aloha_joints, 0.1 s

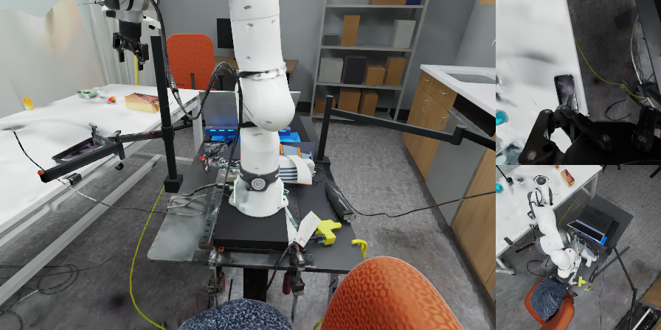R joints -72 7 -59 -108 10 127 -112, 506 -397 357, 22 -15 -96, -89 37 -26, 88. Camera 2 737 563, 4 -87 -48, -100 -5 1
[-1.254, 0.117, -1.028, -1.893, 0.175, 2.211, -1.957, 1.00]

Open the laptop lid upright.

[-1.234, -0.127, -1.025, -2.012, -0.024, 2.167, -1.802, 1.00]
